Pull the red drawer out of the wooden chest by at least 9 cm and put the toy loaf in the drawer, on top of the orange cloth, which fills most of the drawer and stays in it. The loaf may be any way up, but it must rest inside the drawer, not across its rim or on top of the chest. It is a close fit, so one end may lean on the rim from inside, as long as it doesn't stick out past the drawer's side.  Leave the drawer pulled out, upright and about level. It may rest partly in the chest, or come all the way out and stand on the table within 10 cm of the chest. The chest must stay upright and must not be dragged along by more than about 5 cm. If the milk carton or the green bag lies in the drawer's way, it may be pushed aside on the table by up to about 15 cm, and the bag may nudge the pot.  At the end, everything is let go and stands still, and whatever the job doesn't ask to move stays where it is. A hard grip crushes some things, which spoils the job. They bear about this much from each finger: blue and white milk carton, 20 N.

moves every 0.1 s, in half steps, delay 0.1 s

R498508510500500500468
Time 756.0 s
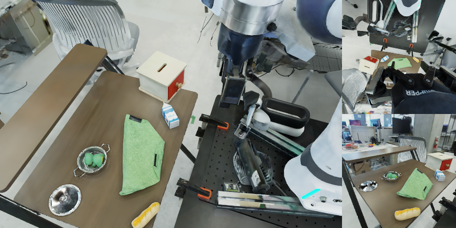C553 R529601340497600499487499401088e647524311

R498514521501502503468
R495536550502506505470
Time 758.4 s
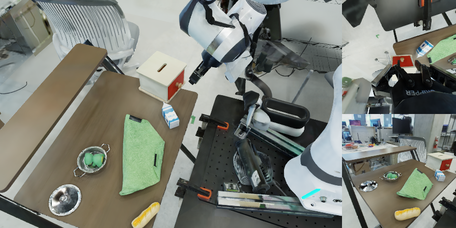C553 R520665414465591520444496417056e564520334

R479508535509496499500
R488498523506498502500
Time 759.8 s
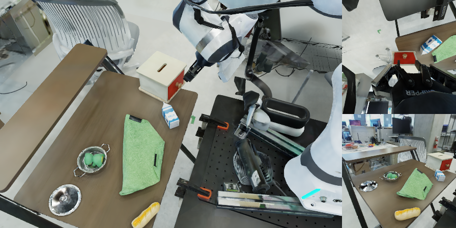C553 R517666418464590523445500417056e557524333

R484538507
R476558512
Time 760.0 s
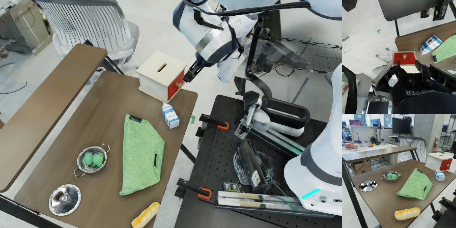C553 R517667418463590523445499417056e556525332

R467582519
R464600526501502496500
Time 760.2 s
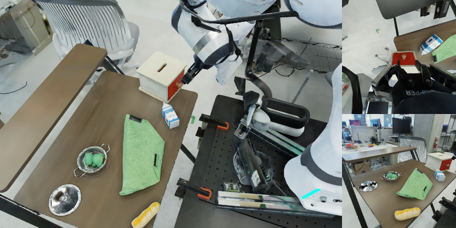C553 R514670418462590523445498417056e551528332

R468598530502502494500
R477590531500502494500
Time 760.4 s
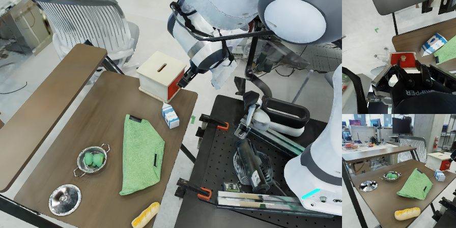C553 R511677419463590523445499417056e545534332

R482570527
R487550523
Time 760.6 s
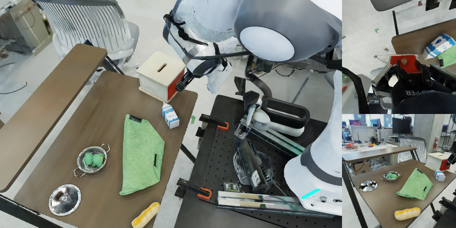C553 R510683421465591523445500416056e540539332

R491528518
R494514510
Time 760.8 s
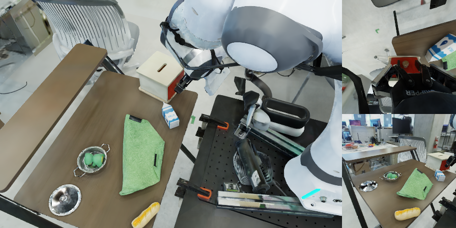C553 R509686422465591524445501416056e538542333

R495506507
R497502503
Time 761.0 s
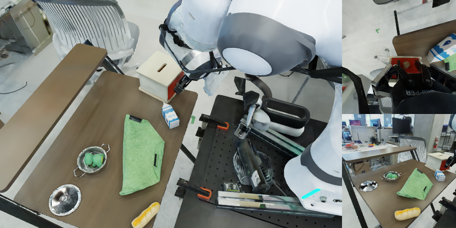C553 R509686423466591524446501416056e537543333

hold
hold
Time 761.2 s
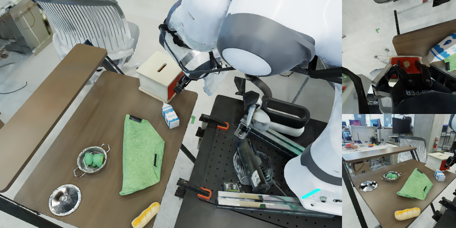C553 R509686423465591524445501416056e537543333

hold
hold
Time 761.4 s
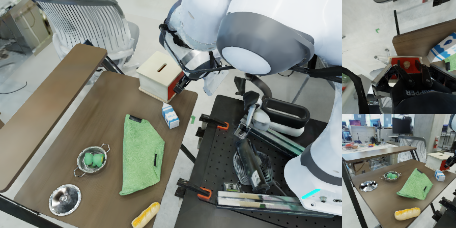C553 R509687423465591524445501417056e537544334

hold
R499496497
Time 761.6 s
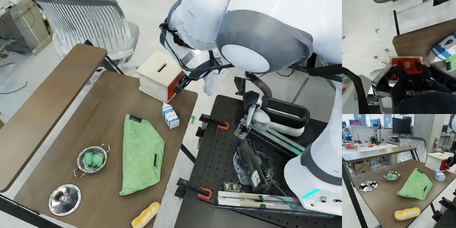C553 R509687423465591523444500417056e537544334

R500496496
R500496496500500500460
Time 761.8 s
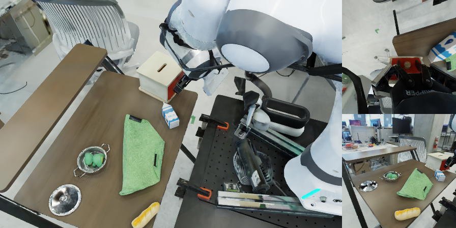C553 R509687423465591523444500417056e537544335

R501496496500500500460
R501496498500500500460
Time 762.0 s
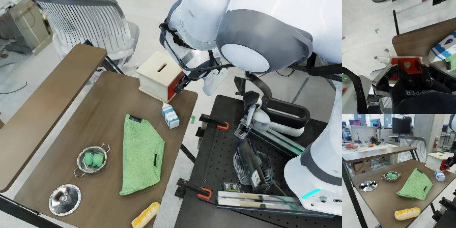C553 R508687423465591523444500417043e537544335

R501496498500500500460
R503496499500500500467
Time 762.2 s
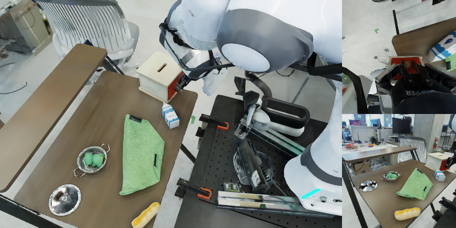C553 R508687423465591523444500417024e537543335

R503498497501500498476
R503498497501500498476
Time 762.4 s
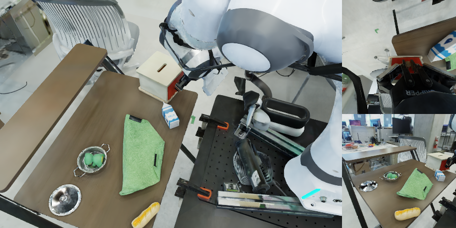C553 R508687423465591523444500417024e537543335

R503498497500500500476
R503498497
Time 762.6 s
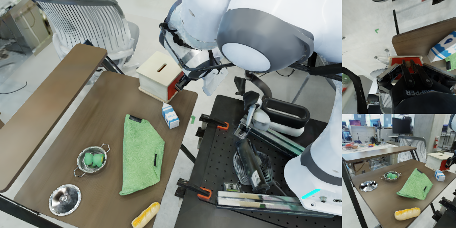C553 R508687423465591524444500417024e537543335

R503498497
hold
hold
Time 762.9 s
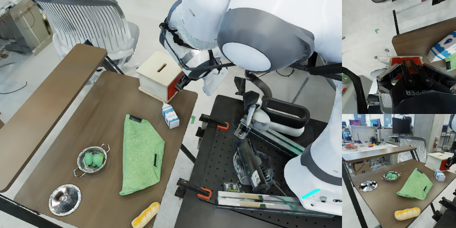C553 R509687423465591523444500417024e537543335

R505498498
R509498495
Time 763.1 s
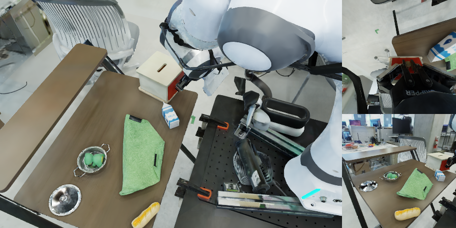C553 R509687423465591523444499417024e537543335

R520498487
R530498480
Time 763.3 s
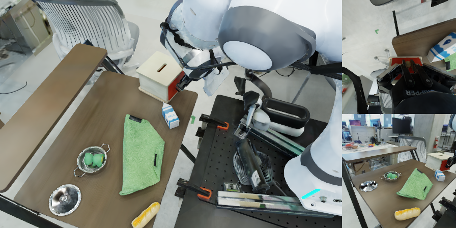C553 R510687422465591523443499418024e538542335

R542498472
R551498464
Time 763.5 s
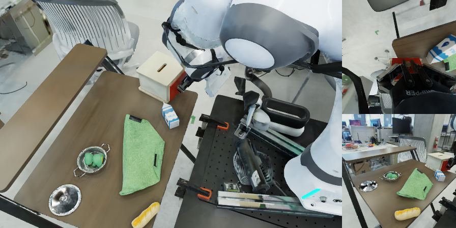C553 R512687420465591523443499418024e539541334

R556496462
R559496461
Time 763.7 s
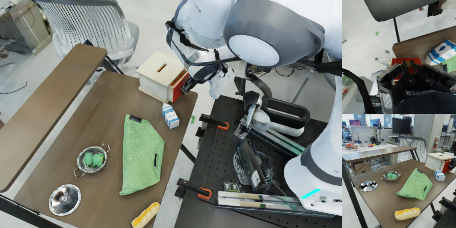C553 R516687418466591523442499418024e540540334

R559496461
R556494462503496503490
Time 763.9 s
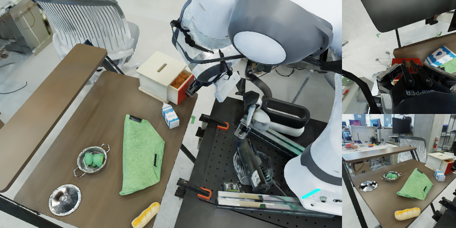C553 R521687414467591523442500418024e541538333

R550494466503496503490
R542492472503494503490
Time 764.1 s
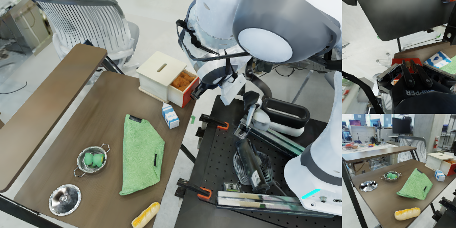C553 R526688411467592523442500418024e542537332

R529490482505494504490
R517490490504496506490
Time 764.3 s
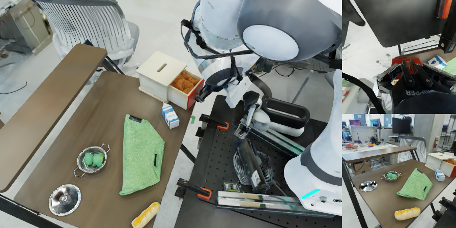C553 R529688409468592522443500418024e543536331

R506490500504496506490
R498490506504496506490
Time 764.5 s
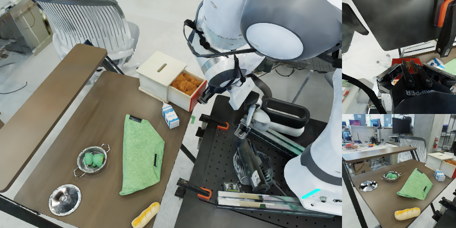C553 R531688407468592522443500418024e543535331

R494490510504496506490
R491490511506496507490
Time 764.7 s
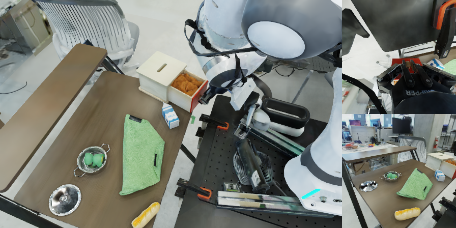C553 R531688407468592522443500418024e544535331

R490490513506496507490
R490490513506496507490
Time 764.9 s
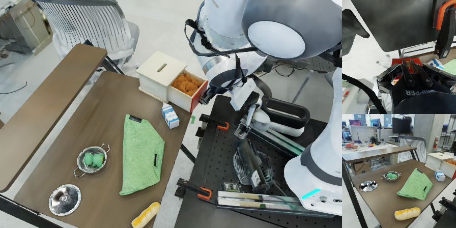C553 R531687407467592522443500418024e544535331

R493492512505498504490
R494494509
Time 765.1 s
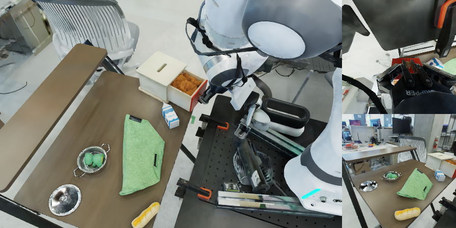C553 R530687408465591523444500417024e544535331

R496496505
R499498504
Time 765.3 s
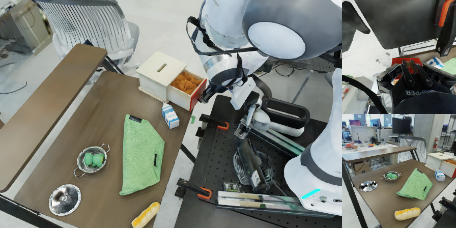C553 R530686408465591524444500417024e544535330

hold
hold
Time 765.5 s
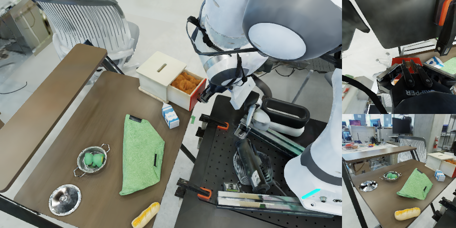C553 R530686408465590524444500417024e544535330

hold
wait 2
R502502501500500500520
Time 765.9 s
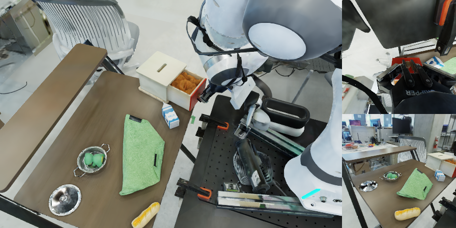C553 R530686408465590524444500417024e544535330

R502502501500500500520
R502502501500500500520
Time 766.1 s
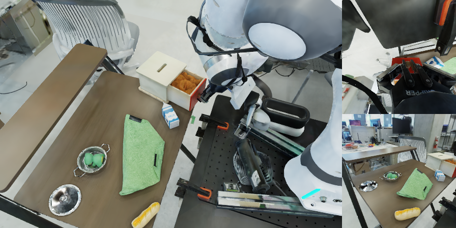C553 R530686409465590524444500417031e544535330

R500502500498500499512
R504490495
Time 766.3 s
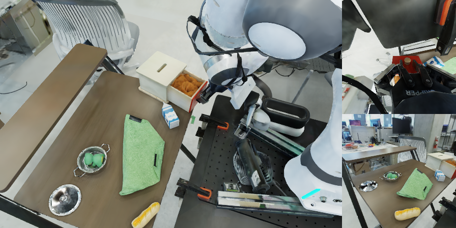C553 R530686409465590524444500417044e544535330

R509480493
R522442483499494497500
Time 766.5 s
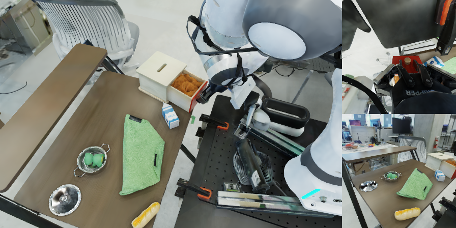C553 R530685409465590524444500417043e544534330

R535408473500488496500
R515392431499478493500
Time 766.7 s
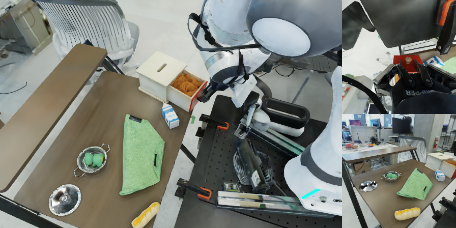C553 R532682410466591525446503416043e548530330

R490390390497470492500
R463418356497458486500
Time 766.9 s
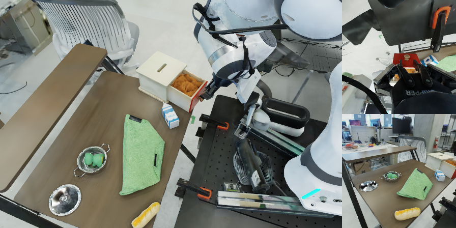C553 R532674404467592523451504413043e558523329

R438448337497452486500
R426474326498446484500
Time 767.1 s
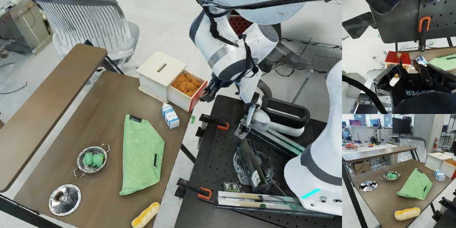C553 R528669393467593518462504408043e567518328

R425490327500444478500
R427498335503442475500
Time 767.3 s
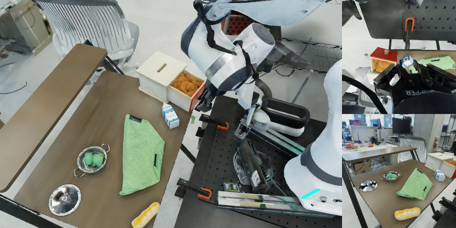C553 R521668379468594511477504403043e571516326

R427502339504442474500
R425502343506442474500
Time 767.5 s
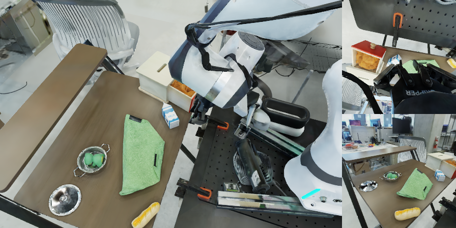C553 R515669367472596506495505400043e572515323

R425502343508442475500
R421500337507442477500
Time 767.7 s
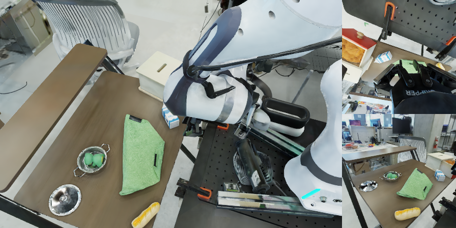C553 R509669356478597503511506401043e572515319

R418502329507440477500
R418504329505444476500
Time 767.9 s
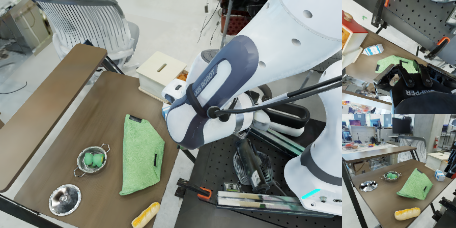C553 R503669342483598500529505404043e573515316

R416508345507448477500e469526416
R409510362510454480500e456536411
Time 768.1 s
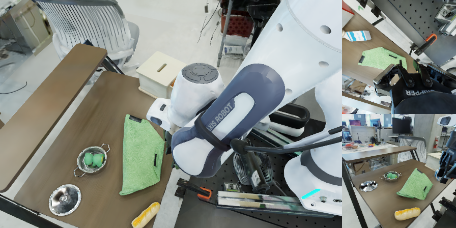C553 R498668327488599496544502410043e573516311

R404514369512456481500
R410518375513464484500
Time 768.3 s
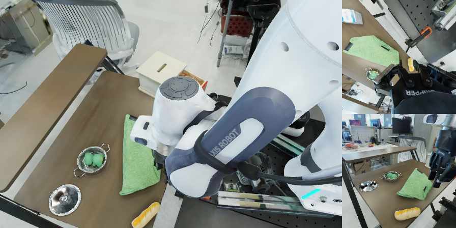C553 R492668316492600495555500417043e572517307

R414522381512470486500
R433524410513482488500
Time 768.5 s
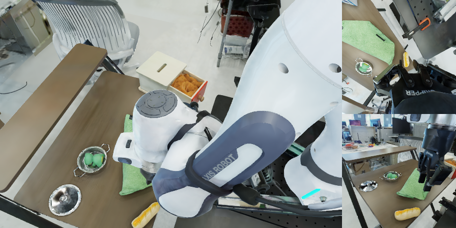C553 R487667306496600495563498423043e569519302

R447524438513490490500
R467522469511496494500e468530461
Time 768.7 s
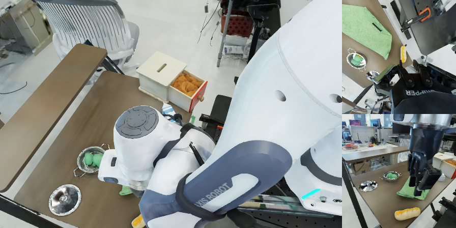C553 R483668300498600496567498426043e567522298

R479520487510500496500e477522478
R487516495508502497500
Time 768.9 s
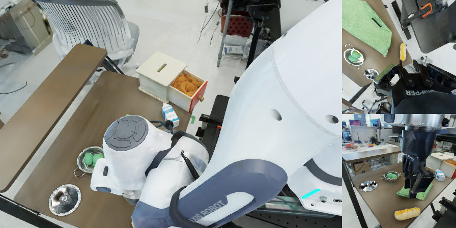C553 R481669299499600497568499427043e566523296

R490514498506504496500
R490512498505504498500
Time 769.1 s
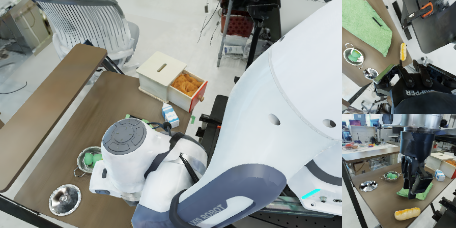C553 R481669299499600497568499427043e566523296

R493512497505504498500
R493512495505504498500
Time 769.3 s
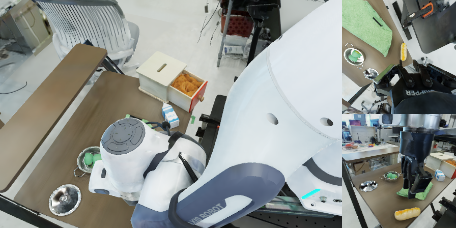C553 R481669299499600498568499427043e565523296

R495510496503504497500
R496506499
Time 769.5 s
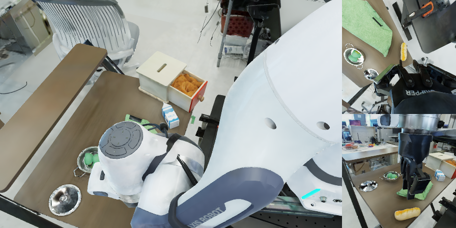C553 R480670299500600499568500426043e564524295

hold
hold
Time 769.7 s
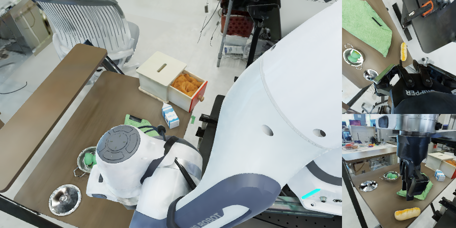C553 R480671299500600500567500426043e564525294

hold
hold
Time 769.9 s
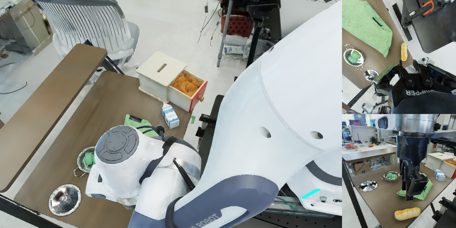C553 R480671299500600500567500426043e564525294

R503498499
R503498499
R503498499
R503498499
R503498499
R503498499
R503498499
R503498499
R503498499
R503498499
R503498499
R503498499
R504506500499500502512
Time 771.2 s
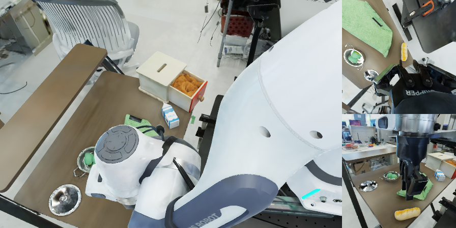C553 R480671299500600500567500426043e564525294

R506516500499500502512
R509546506499498502510
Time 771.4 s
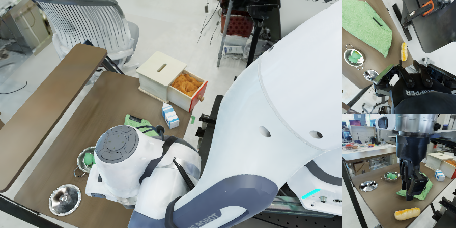C553 R480671299501600500567499426055e563525294

R509572510
R506602517
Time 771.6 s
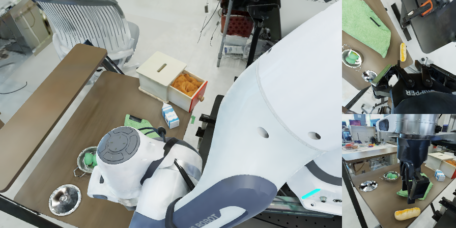C553 R482673298501600498567498426055e562526294

R504626523505494504500
R499624523506494502500
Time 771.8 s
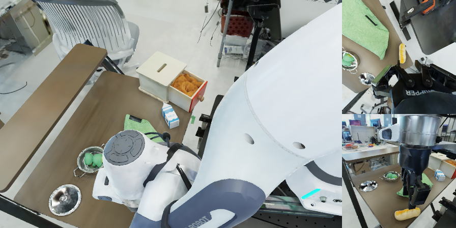C553 R483680298501600497567497426055e558529294

R493614519507496503500
R483588515506496502500
